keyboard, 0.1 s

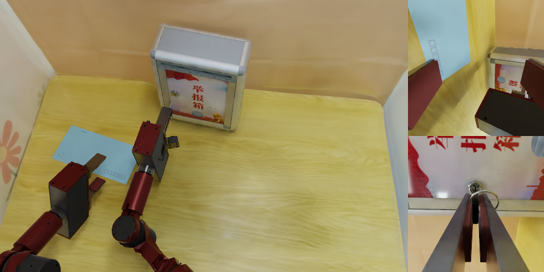R -93 778 450, 25 0 97, 2 100 -1, 5. L -253 829 321, 34 46 82, 18 -89 42, 73. Camera 919, 0 89 45, 100 0 0

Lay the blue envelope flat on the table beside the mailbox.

R> d4 e1 x5
